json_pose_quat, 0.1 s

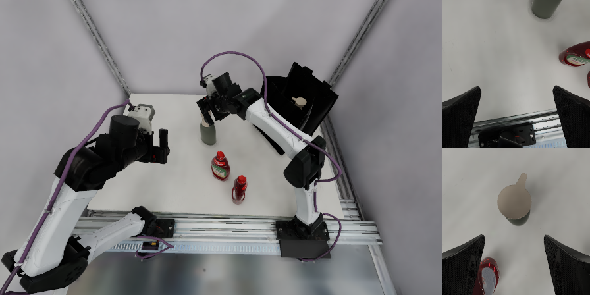R 406 55 243, 53 51 -68, 67 -74 -3, 75. L 199 235 323, 76 -13 -63, -18 -98 -1, 86. Camera -119 11 855, 51 1 -86, 2 -100 0
{"right": {"position": [0.406, 0.055, 0.243], "rotation": [0.156, -0.856, -0.327, -0.369], "gripper": 0.075}, "left": {"position": [0.199, 0.235, 0.323], "rotation": [0.034, 0.900, -0.082, 0.427], "gripper": 0.086}}

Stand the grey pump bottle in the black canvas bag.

{"right": {"position": [0.416, 0.064, 0.232], "rotation": [0.147, -0.853, -0.326, -0.380], "gripper": 0.076}}
